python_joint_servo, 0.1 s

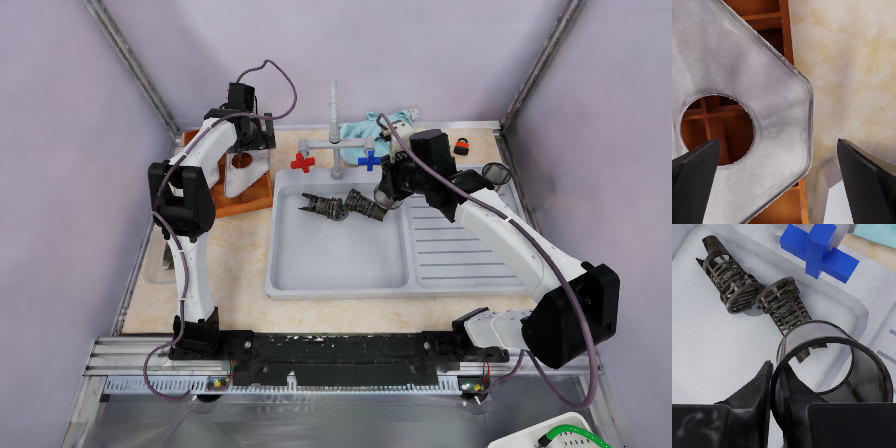R joints 26 76 63 -24 -9 0, 334 -116 218, 64 49 -59, 54 -83 -11, 8. L joints -8 129 114 -37 -10 -12, 557 249 109, 60 8 -79, 13 -99 0, 87. Camera -128 -28 855, 49 3 -87, 1 -100 -3
right.servo_j([0.448, 1.321, 1.106, -0.421, -0.164, 0.000])
right.gripper.move(0.008)
left.servo_j([-0.139, 2.257, 1.990, -0.652, -0.170, -0.217])
left.gripper.move(0.087)

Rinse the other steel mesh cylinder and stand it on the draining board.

right.servo_j([0.253, 1.471, 1.255, -0.557, -0.202, -0.161])
right.gripper.move(0.000)
